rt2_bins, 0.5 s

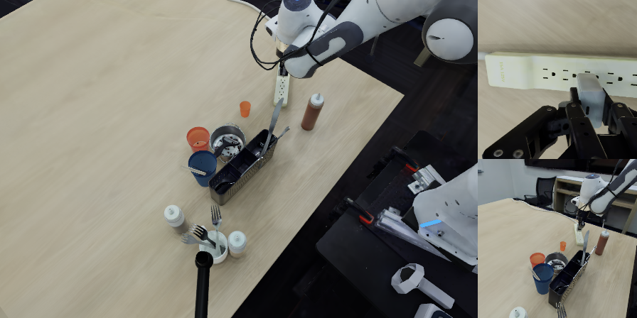R 664 -67 86, 14 -20 -97, -59 77 -24, 23. Camera 211 593 921, 32 -32 -89, -69 -72 0

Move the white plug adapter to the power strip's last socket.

0 107 160 123 152 147 128 254
